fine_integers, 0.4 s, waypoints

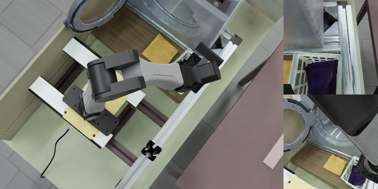R 300 -196 77, 53 -2 -85, -5 -100 -1, 42. Camera -15 -230 1259, 14 11 -98, 62 -78 0
30042,-19620,7671,30173,-794,8626,4237

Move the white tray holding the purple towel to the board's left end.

30533,-20456,6445,29935,-1821,8571,4315
